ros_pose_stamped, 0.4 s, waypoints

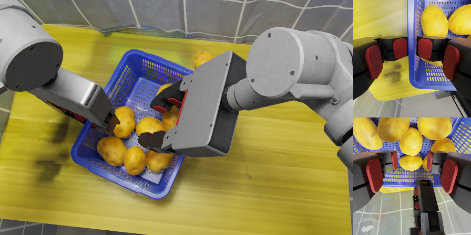R 481 54 124, 9 50 -86, -96 28 7, 76. L 494 213 90, 0 0 -100, -45 -90 0, 2. Camera 305 4 787, 27 -1 -96, 0 -100 1
right_pose: {position: {x: 0.4805, y: 0.0542, z: 0.1237}, orientation: {x: -0.570, y: 0.778, z: 0.183, w: 0.190}}
right_gripper: {position: 0.0759}
left_pose: {position: {x: 0.4939, y: 0.2130, z: 0.0899}, orientation: {x: -0.973, y: 0.229, z: 0.001, w: 0.001}}
left_gripper: {position: 0.0024}

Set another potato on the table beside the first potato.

right_pose: {position: {x: 0.4873, y: 0.0630, z: 0.0846}, orientation: {x: -0.584, y: 0.769, z: 0.181, w: 0.187}}
right_gripper: {position: 0.0900}
left_pose: {position: {x: 0.4928, y: 0.2100, z: 0.0877}, orientation: {x: -0.973, y: 0.230, z: 0.001, w: -0.002}}
left_gripper: {position: 0.0000}
